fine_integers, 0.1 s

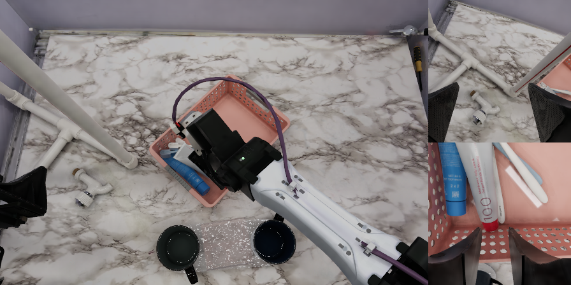R 329 -12 90, 33 26 -91, 75 -65 9, 33. L 255 335 272, 98 6 -20, 11 -96 27, 86. Camera 148 0 756, 34 1 -94, 2 -100 0
32907,-1162,8970,-26932,-12596,-6432,3331,25531,33517,27238,22967,3919,18976,8620

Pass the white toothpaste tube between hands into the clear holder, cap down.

32874,-587,7292,-26350,-13609,-6167,3358,25530,33518,27246,22968,3913,18978,8620
